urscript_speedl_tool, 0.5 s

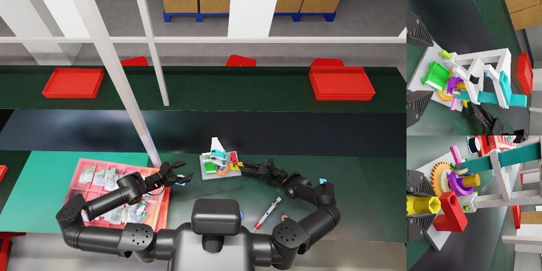R 206 1266 578, -83 37 42, 47 7 88, 26. L -105 1146 506, 67 50 54, 60 7 -80, 69. Camera 1319, -2 85 53, 100 2 0

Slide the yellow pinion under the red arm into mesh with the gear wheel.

speedl(in_tool([-0.003, 0.024, 0.018, -0.06, 0.05, -0.11]), a=5) # right
rq_move(255) # right
speedl(in_tool([0.000, -0.015, 0.001, -0.03, -0.05, -0.13]), a=5) # left
rq_move(91) # left
